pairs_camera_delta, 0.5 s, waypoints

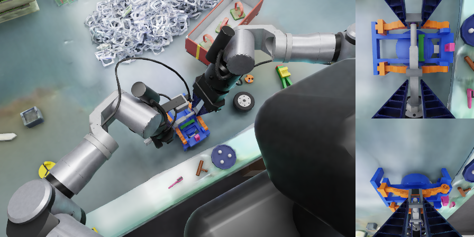R 61 -25 899, -30 50 82, 55 79 -28, 26. L -30 32 883, 31 14 94, 55 78 -29, 24. Camera 918, 0 -35 -94

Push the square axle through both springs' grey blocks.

R: position x=+0 y=+0 z=+0 rotation rx=+0.1 ry=+0.1 rz=-0.1 grip=-26 | L: position x=-11 y=-5 z=-34 rotation rx=+0.0 ry=+0.0 rz=-0.1 grip=+1
